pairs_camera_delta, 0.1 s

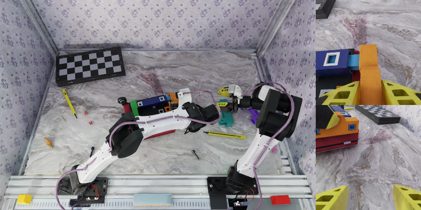R 274 -29 1000, -90 -15 40, 30 -89 34, 48. L 84 -6 973, -28 -44 86, 96 -19 21, 20. Camera 953, 0 -50 -86

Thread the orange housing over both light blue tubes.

R: position x=+0 y=+0 z=+0 grip=+1 | L: position x=-2 y=+0 z=+0 rotation rx=+0.4 ry=+0.4 rz=-0.2 grip=-12
